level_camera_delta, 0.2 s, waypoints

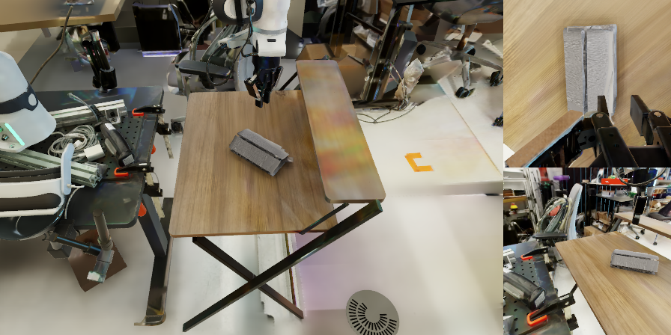R 28 597 801, -6 99 -8, 64 10 76, 28. Camera 782, 0 74 67, 100 1 0

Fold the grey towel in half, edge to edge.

R500501500500500500501
